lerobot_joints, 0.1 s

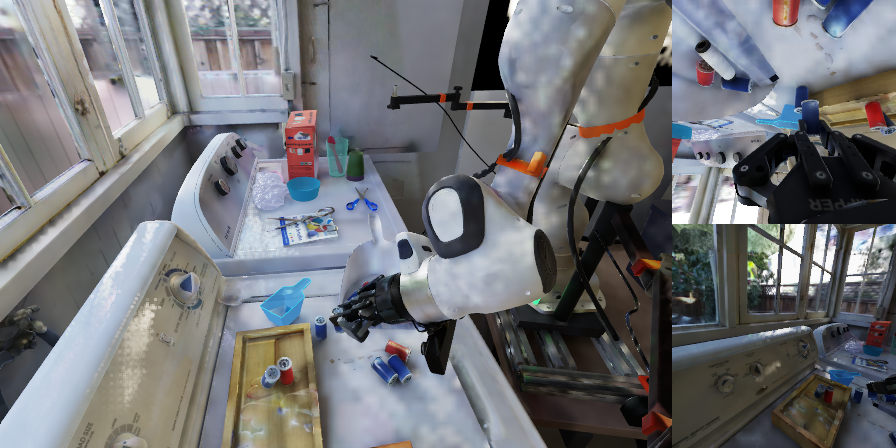R joints 32 5 14 -143 -86 135 135, 437 271 100, 70 -25 -67, 31 95 -4, 23. Camera 385 679 558, 12 -83 -54, -99 -15 0
{"j1.pos": 31.6, "j2.pos": 5.5, "j3.pos": 13.8, "j4.pos": -143.4, "j5.pos": -86.3, "j6.pos": 135.0, "j7.pos": 135.0, "grip.pos": 26}

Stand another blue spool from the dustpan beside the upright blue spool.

{"j1.pos": 35.3, "j2.pos": 15.6, "j3.pos": 14.6, "j4.pos": -138.8, "j5.pos": -95.7, "j6.pos": 124.9, "j7.pos": 148.8, "grip.pos": 1}
